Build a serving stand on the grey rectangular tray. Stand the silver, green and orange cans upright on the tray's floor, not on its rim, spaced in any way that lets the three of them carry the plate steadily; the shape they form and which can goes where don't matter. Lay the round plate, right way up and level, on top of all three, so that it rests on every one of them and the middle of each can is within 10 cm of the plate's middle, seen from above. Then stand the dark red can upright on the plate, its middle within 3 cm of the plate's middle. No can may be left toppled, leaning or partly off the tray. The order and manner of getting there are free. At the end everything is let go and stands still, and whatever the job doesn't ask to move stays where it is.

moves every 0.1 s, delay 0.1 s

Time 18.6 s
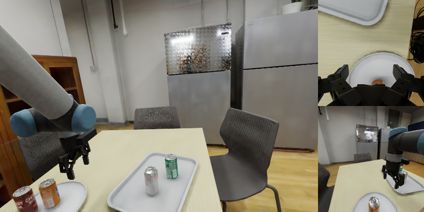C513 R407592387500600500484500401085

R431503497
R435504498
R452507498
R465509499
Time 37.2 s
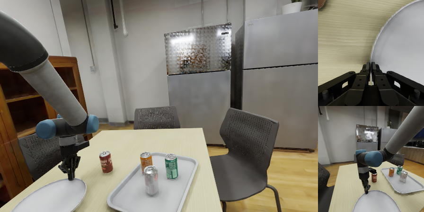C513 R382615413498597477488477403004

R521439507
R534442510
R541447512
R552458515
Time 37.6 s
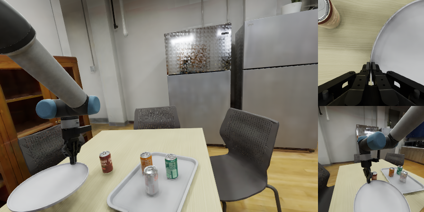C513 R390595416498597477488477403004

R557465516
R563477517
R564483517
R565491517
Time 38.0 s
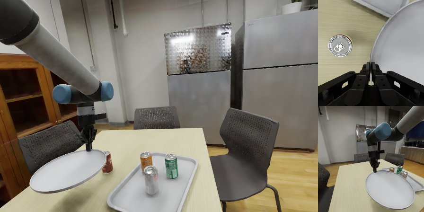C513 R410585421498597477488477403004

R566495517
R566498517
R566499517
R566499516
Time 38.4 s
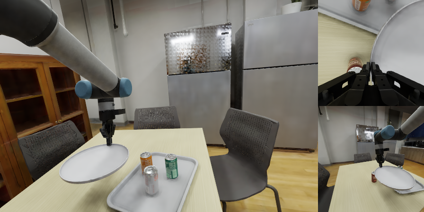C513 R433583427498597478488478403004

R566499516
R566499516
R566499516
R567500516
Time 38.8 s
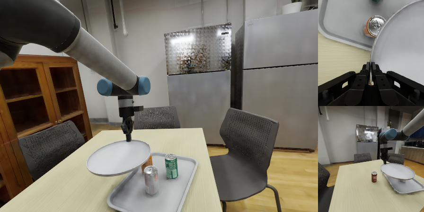C513 R456583432498598478488478403004

R566501516
R562503515
R558505513
R544507510
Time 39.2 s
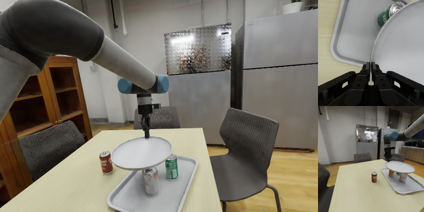C513 R478584438498598478488478403004

R532510507
R515506503
R508502501
R503499500
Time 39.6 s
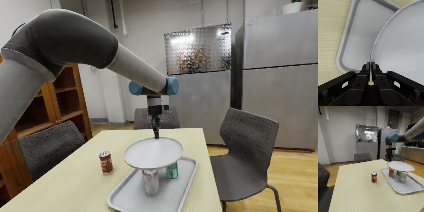C513 R488587440498597478488478403004

R502499500
hold
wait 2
R501509500
R501520500
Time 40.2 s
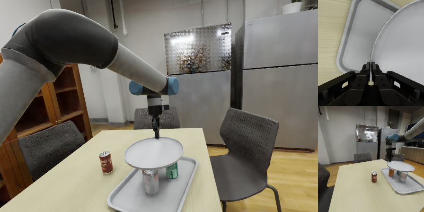C513 R489587440498598478488478403004

R501524499
R500520499
R500511498499500501535
R499506499499500501535
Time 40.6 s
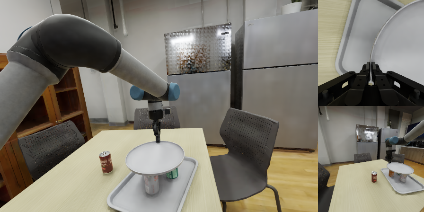C513 R489594441498598478488478403004

R499503498500500501534
R499502499500500500523
R499502499500500500511
hold
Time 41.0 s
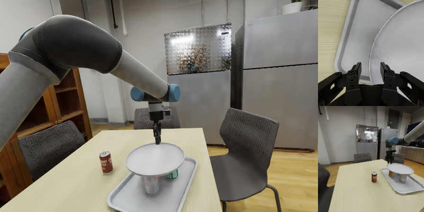C513 R489594440498597478488478403038

R498501500
hold
R494490500
R490479499
R467477497502500500505
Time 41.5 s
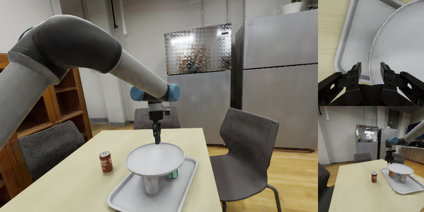C513 R488593440497597478488478403038

R447482495503500500505
R428490494505500499518
R425494495507500499514
R422498494508500499528
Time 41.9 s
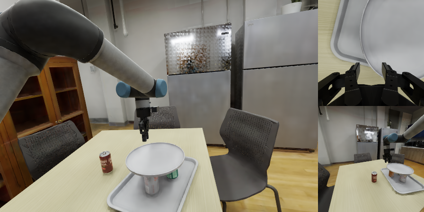C513 R470588438498598482488481402049

R423498494509500499517
R423500494509500499526
R423502494509500499515
R427509494507500499513
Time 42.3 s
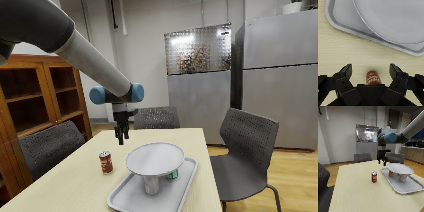C513 R442588436499600492488492401077

R431514494506500499500
R452521496504500499500
R470523497
R490516499
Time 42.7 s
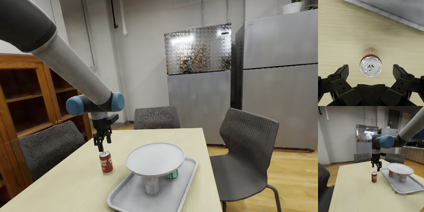C513 R421594434500600499488499401085

R496507499
hold
hold
R499511500
R499522500
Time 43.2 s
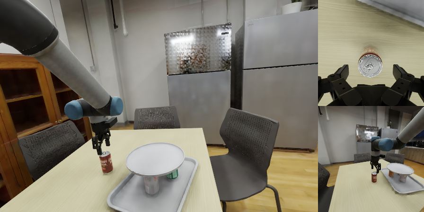C513 R419597434500600499488499401085

R499530500
R500529500
R500523499
R500518499
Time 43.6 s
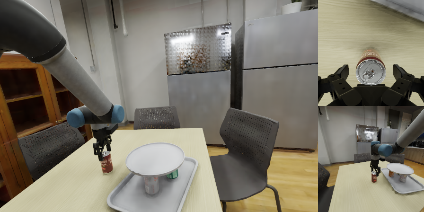C513 R419606434500600499488499401085

R500508499501500500460
R500502500501500500460
R500497499500500500460
R500495500500500500460
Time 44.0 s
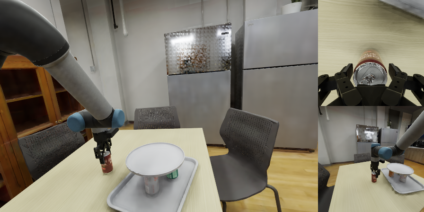C513 R419609434500600500488500401062

R500496500500500500460
R500497501501500500460
R500498501500500500460
R500498501
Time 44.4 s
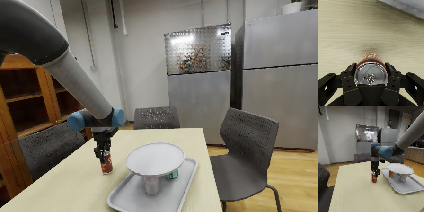C513 R419608434500600500488500401054

R501498501
R501498501
R500498501
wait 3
R501488501
R501478501
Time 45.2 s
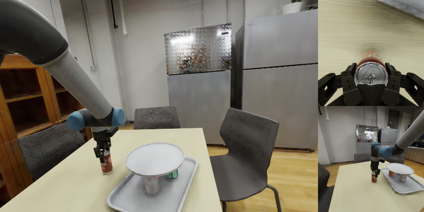C513 R419608434500600500488500401054

R504457499
R508445498
R518435494
R526436491
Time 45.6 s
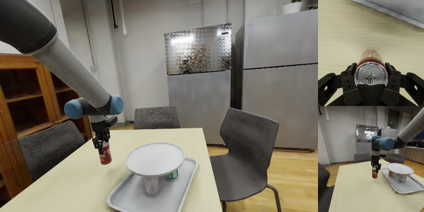C513 R420593433500600499488499401054

R540445485
R549453482
R559468477
R563477474
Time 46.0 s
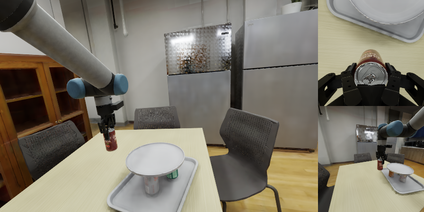C513 R434573428500600500488500401054

R566490472
R567496473
R566502472
R567503472
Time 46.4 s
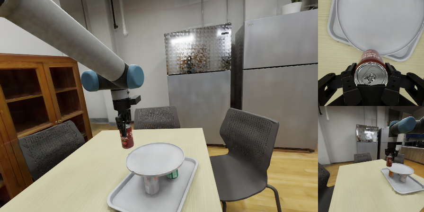C513 R458569419500600500488500401054

R563505473
R560506475
R544510481
R532513486
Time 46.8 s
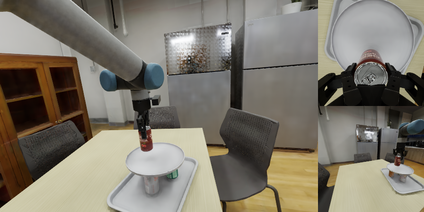C513 R480570410501600500488500401054

R514511494
R506507496
R499504499
R499503499
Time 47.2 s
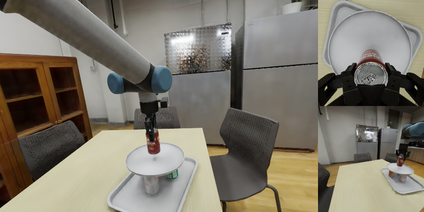C513 R486572408501600500488500401054

R500502499
R500502499
R500502499
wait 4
R500510500
R500519500
R500521500
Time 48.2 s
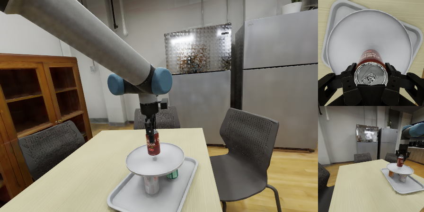C513 R486575407500600500488500401054

R500516500
R500509500500500500531
R500505500500500500531
R500501500500500500531
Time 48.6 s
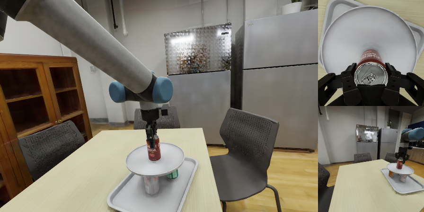C513 R486580407500600500488500401057

R500500500500500500524
R500500500500500500513
hold
hold
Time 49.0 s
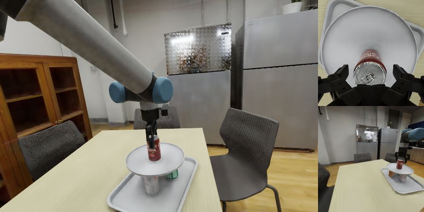C513 R486580407500600500488500401085

R500487500
R500475500
R500454500
R500442501
R501444501
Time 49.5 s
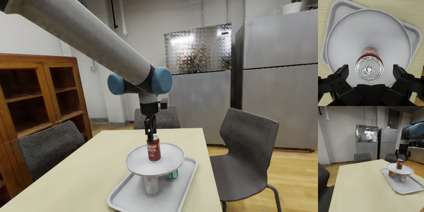C513 R485571407500600499488499401085

R501455501
R501477501
R501487501
R501497501
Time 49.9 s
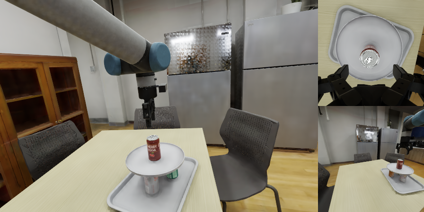C513 R486557407500600499488499401085

R500497501
R501497501
R501497501
R500498501
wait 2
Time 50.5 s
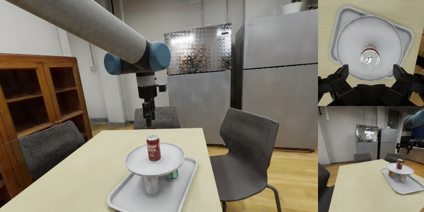C513 R486557407500600500488500401085

hold
hold
hold
hold
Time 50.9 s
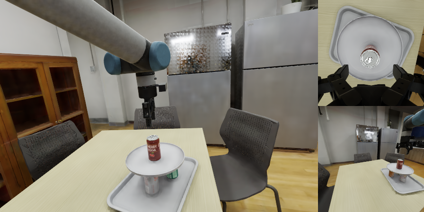C513 R486557407500600500488500401085

hold
hold
hold
hold
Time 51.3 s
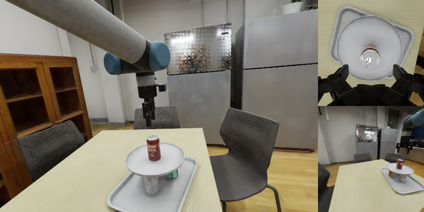C513 R486557407500600500488500401085

hold
hold
hold
hold
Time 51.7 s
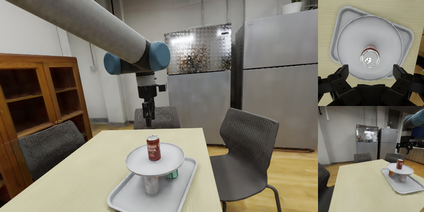C513 R486556407500600500488500401085

done
